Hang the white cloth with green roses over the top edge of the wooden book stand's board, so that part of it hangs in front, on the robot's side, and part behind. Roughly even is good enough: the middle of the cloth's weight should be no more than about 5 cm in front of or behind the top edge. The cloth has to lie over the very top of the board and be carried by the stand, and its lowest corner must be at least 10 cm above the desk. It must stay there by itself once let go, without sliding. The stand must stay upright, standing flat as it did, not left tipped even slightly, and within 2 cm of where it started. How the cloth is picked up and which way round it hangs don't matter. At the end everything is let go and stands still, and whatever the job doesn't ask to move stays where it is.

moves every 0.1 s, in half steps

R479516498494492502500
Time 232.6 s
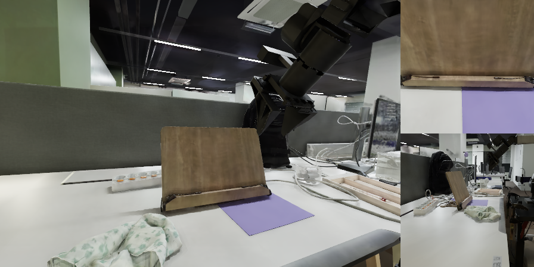C506 R543508350471570565592501539074

R457530497490486503500
R436548497484478503500
R418566495477472505500
R416574493474470504500
R416572493475470506500
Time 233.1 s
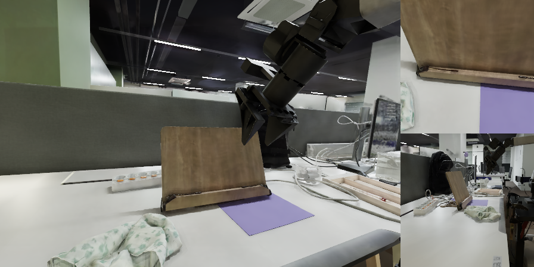C506 R533515349463575555587507549074

R413566492475470508500
R414562494477470507500
R412562493477468507500
R413564490477468507500
R417562489477468507500
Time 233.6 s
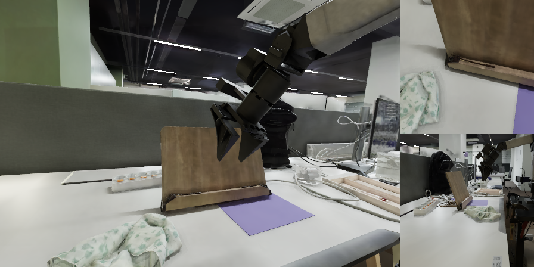C506 R518526349452579538577517561074

R417566489477468507500
R416566487477468507500
R416566487477468507500
R417568484477468507500
R419570484477470507500
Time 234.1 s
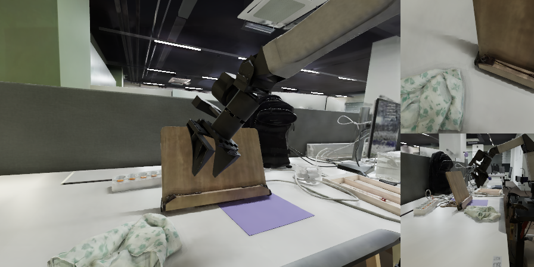C506 R503536348444581520565528571074

R425570482479472507500
R444558482482478504500
R455552483486484502500
R460548486490488501500
R462548487492490501500
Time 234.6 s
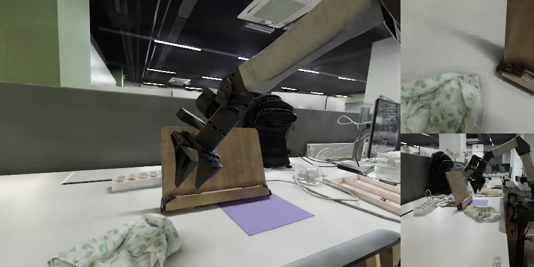C506 R494543347441580509557534575074

R464550486492490501500
R470548486489492499500
R475544489489494499500
R478542490491496499500
R479542488491496499500
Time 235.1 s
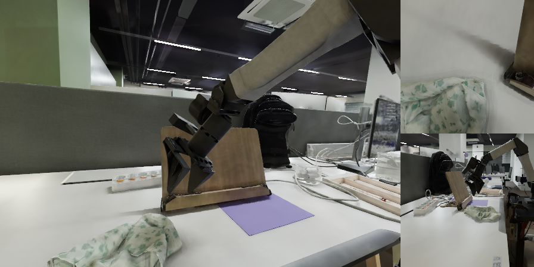C506 R490546348440580507555534576074

R479542486491496499500
R481542485489496497500
R485538486489496497500
R489534485489498497500
R493532483489498497500
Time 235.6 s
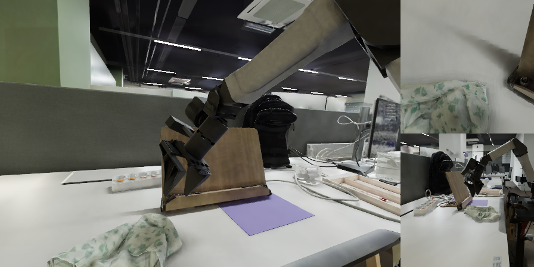C506 R488548348440579507554535577074

R495532483489498497500
R495532483489498497500
R495532483489498497500
R495528485491498497500
R496518489493500498500
R498506494
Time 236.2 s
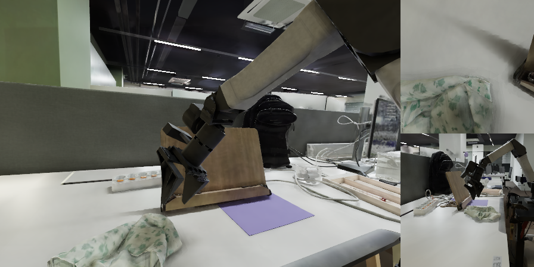C506 R487552346441580503554537576074

hold
hold
hold
R494524500
R487542500
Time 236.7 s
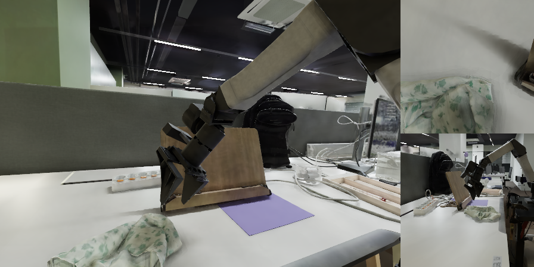C506 R486552346440580503554538575074

R483558499
R489552493
R493548492
R498544492
R500546494
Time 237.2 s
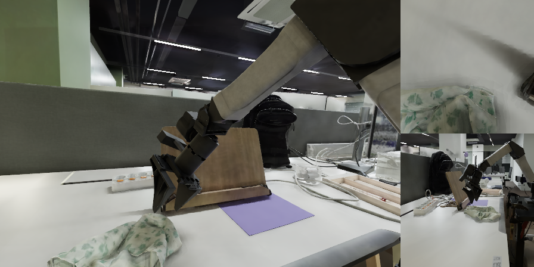C506 R482558347438579503552538576074

R505550490
R507550489498500494500
R509546489498500494500
R507544489498500494500
R507542489498500492500
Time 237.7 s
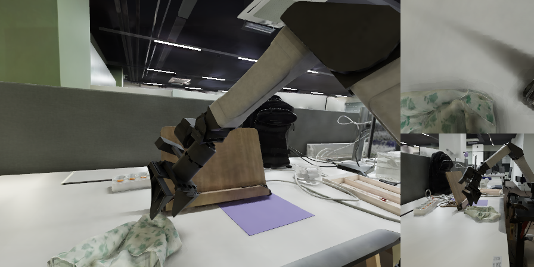C506 R480561347438578503552538576074

R509540489498502492500
R511534488498502492500
R512528492498502494500
R514524491498502494500
R516526491498502492500
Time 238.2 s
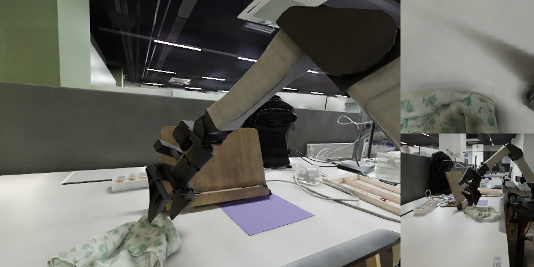C506 R479563346438578503552538577074

R518526490498502492500
R518526490498502492500
R516524491498502492500
R511516496498502494500
R507508502
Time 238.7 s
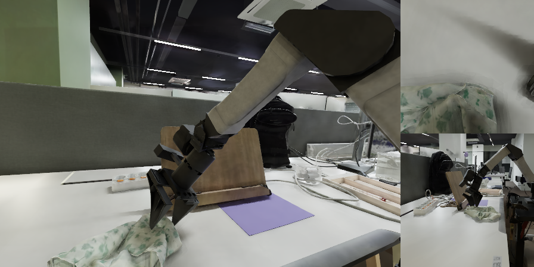C506 R481566345439580502553539576074

R505504503
R504502501
hold
hold
hold
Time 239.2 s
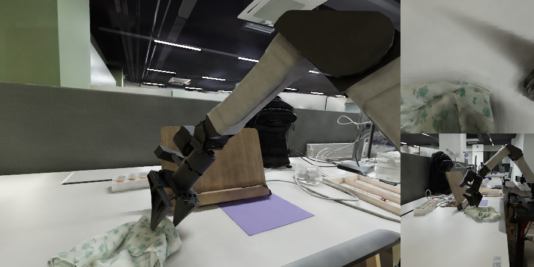C506 R482567345440580502554538575074

hold
R498504501
R496510501
R494514502
R494518500
R494516500500500500460
R494508500503500501460
R496506499503498501460
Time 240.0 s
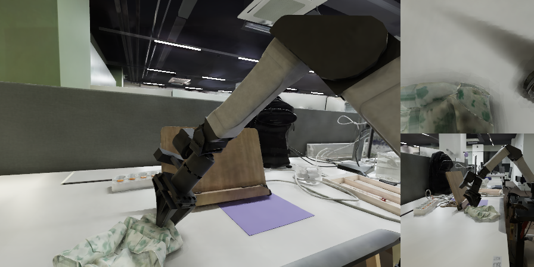C506 R481569345440580503554538575028

R496504499500498500461
R496502499500498500483
R496502499500498500493
R496500501501498502493
R496498501501498502493
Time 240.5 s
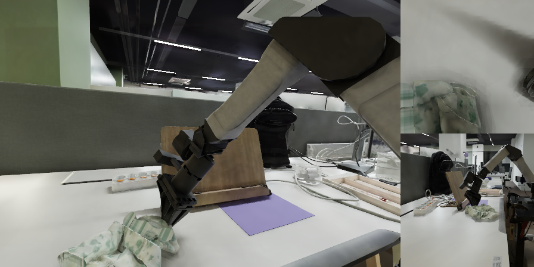C506 R482570345441581502554538575008

R496496501
R496496501
R496496501
R496496501
R496496501
R496496501
R496496501
R496496501
R496496501
R496496501
R496496501
R496496501
R496496501
R496496501
R496496501
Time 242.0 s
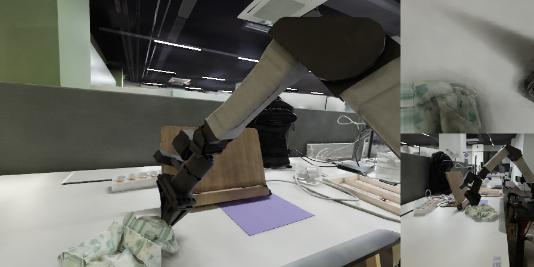C506 R481569345441580502554538575007

hold
hold
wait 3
R497474499502508506493
R492448496502516512493
R487406494503526524493
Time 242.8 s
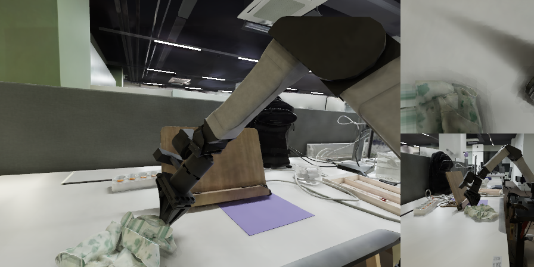C506 R480568345439579503554539574007

R486366488504536532493
R481334492506542540493
R472320498508546544493
R480330502508548544493
R490348503503552541493
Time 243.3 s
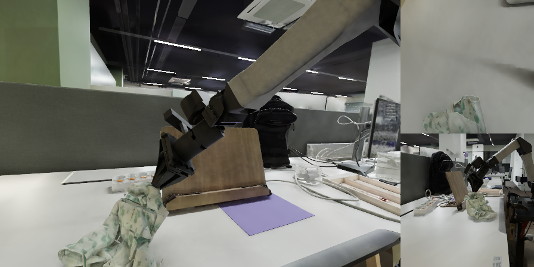C506 R474540342424562519557550565007

R507366508500554538493
R514372512500554538493
R525374519500554540493
R532374521500554540493
R542376526501554542493
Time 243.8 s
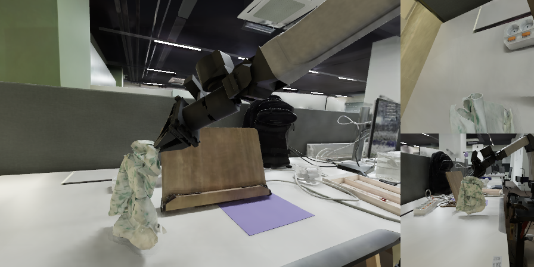C506 R475520344419545538559561552007

R550382532501554542493
R560390537501554542493
R568394543501554542493
R575398545499554544493
R583398551499556544493
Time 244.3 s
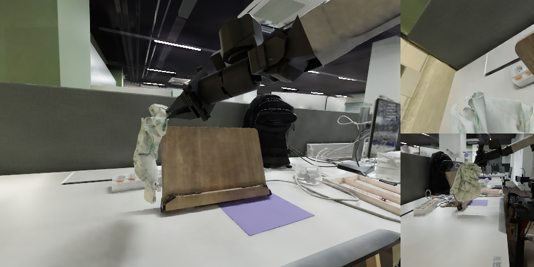C506 R481497348424524560554575538007

R588398552500556546493
R587396550502554546493
R588398552502554546493
R587400554500554546493
R584400559500554546493
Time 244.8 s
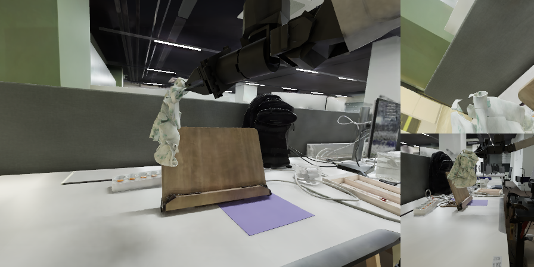C506 R490481357438507578544586527007

R583392564501554548493
R581374571506556551493
R577358578509556554493
R572360586509556554493
R568380594504554551493
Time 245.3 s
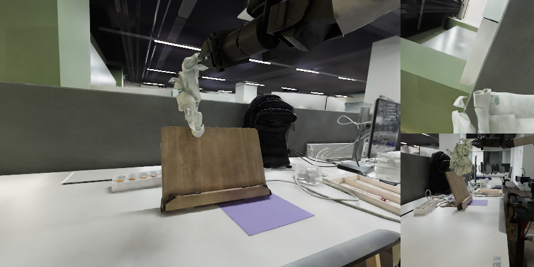C506 R498459369461491592527594521007

R565404605501554548493
R565416612498554547493
R560438609499548542493
R556456604497542537493
R554474598496538533493
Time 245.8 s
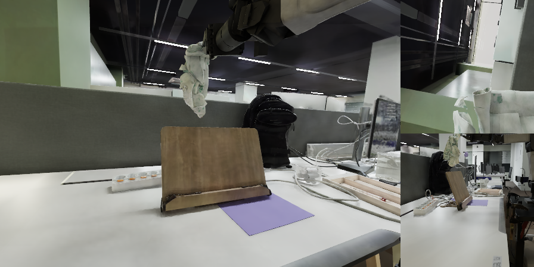C506 R501445389487482597509598519007

R548484573495530525493
R544496572496528520493
R539502578495526518493
R537504591495526518493
R538512578494522514493
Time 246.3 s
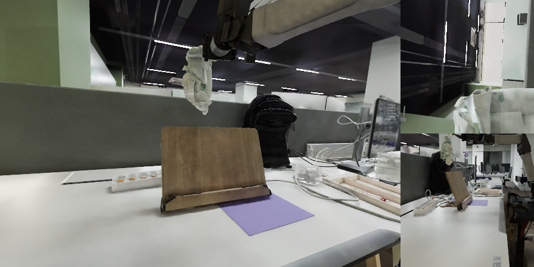C506 R502442402498479598501598521007

R538518568492522513493
R537512557492520513493
R535504552494518513493
R538506547495516510493
R539512542492516509493
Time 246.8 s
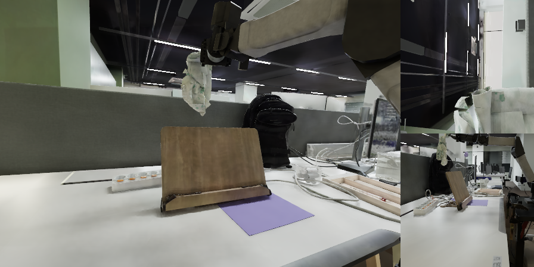C506 R502443413505480598497598520007

R537516538492516509493
R534516535492516507493
R534518533492516507493
R536516533494516506493
R538516532494514506493
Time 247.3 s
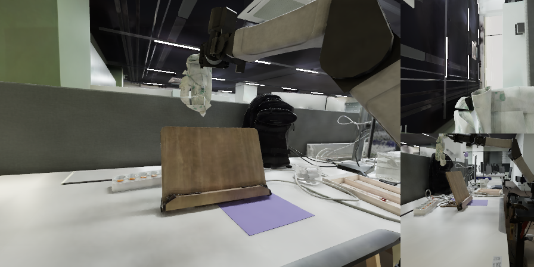C506 R502443417507480598495598521007

R538516528494514506493
R539514523493514504493
R537512518493512504493
R536510514493512504493
R536510514493512504493
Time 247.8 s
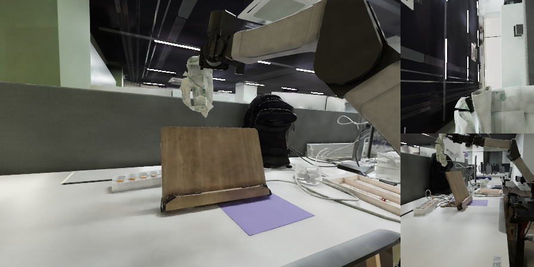C506 R502444419508480598495598520007

R536510514493512504493
R533508511495510504493
R523506507497508503493
R509504503
hold
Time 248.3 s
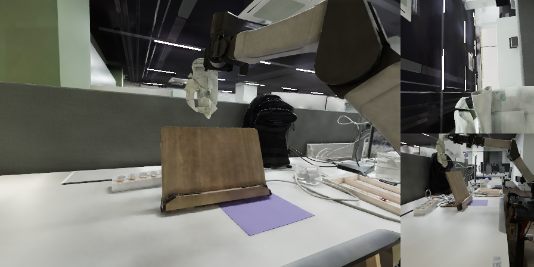C506 R507445421515483597494598518007

R495500497
R495498497
R492498496
R495498497
R495498497
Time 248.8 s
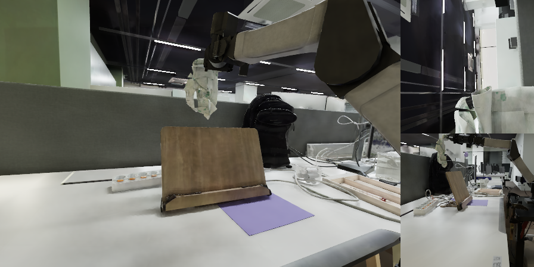C506 R507445421515483597494598518007

hold
R497498499
hold
hold
hold
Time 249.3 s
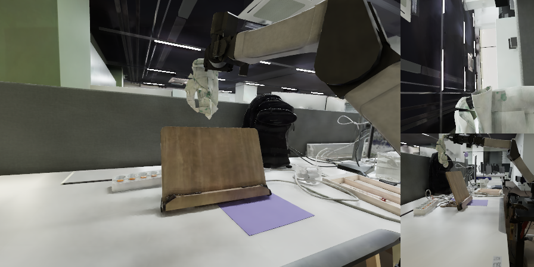C506 R507445421515483597494598518007

hold
hold
hold
hold
hold
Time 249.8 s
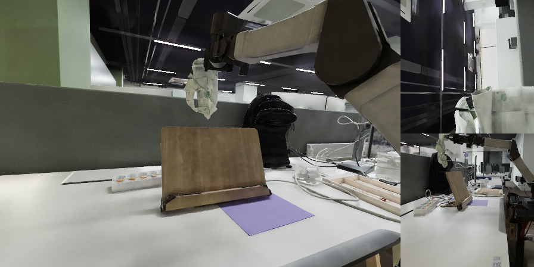C506 R507445421515483597494598518007

hold
hold
hold
hold
hold
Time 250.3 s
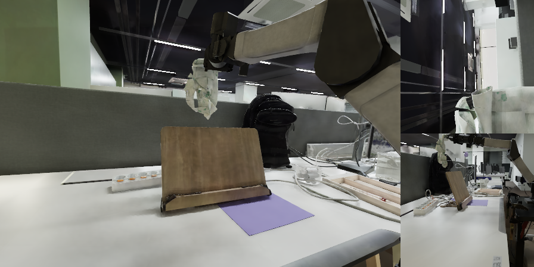C506 R507445421515483597494598518007

hold
hold
hold
hold
hold
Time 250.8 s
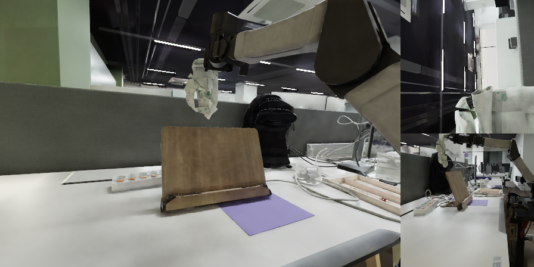C506 R507445421515483597494598518007

hold
hold
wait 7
R500522500496500499493
R500546500492500496493
R500576500487500494493
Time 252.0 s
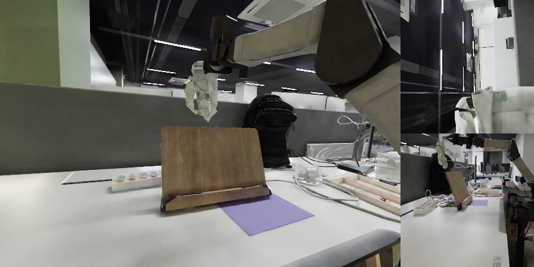C506 R507451422515486598495599515007

R503590495485500492493
R508558485491500497493
R515528474496498501493
R519508467499498504493
R520496464502500508493
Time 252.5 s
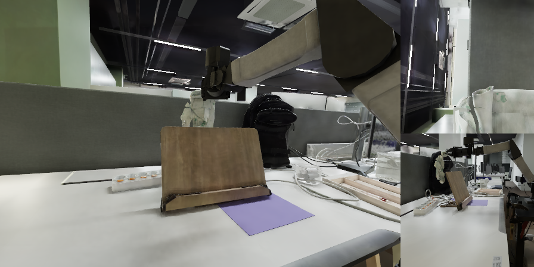C506 R506475423514499599505600500007

R522498451501500508493
R527508439498500507493
R526506437497500505493
R529490426500500506493
R529476413502500508493
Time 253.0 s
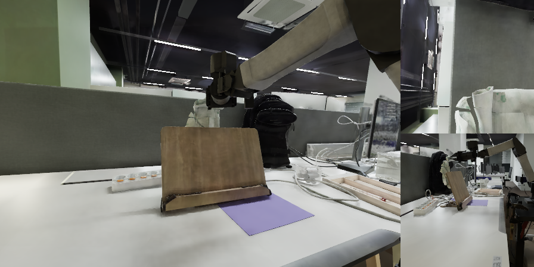C506 R511484414514506599508599493007

R530472415504500507493
R531474414505500509493
R533484414505502509493
R530496423502502506493
R528510424500502506493
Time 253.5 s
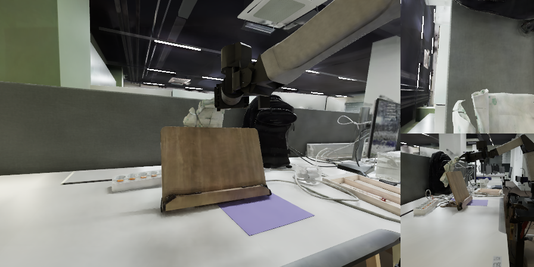C506 R516486401514508599508599491007

R526518424500502506493
R526520431499502504493
R524530436499502504493
R523536440500502506493
R522538445500502506493
